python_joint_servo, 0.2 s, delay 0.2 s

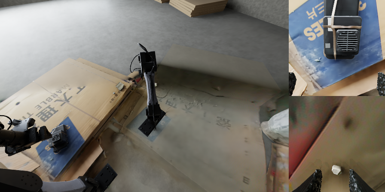R joints -43 149 113 -54 0 0, 352 -554 23, 0 1 -100, -69 -73 0, 33. L joints 6 98 85 -71 4 26, 336 258 250, 11 -5 -99, -34 -94 1, 94. Camera -120 1 795, 36 -42 -83, -76 -65 0
right.servo_j([-0.750, 2.604, 1.977, -0.946, -0.007, -0.001])
right.gripper.move(0.033)
left.servo_j([0.111, 1.713, 1.489, -1.231, 0.063, 0.447])
left.gripper.move(0.094)

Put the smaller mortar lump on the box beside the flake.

right.servo_j([-0.752, 2.612, 1.959, -0.925, -0.008, -0.015])
right.gripper.move(0.034)
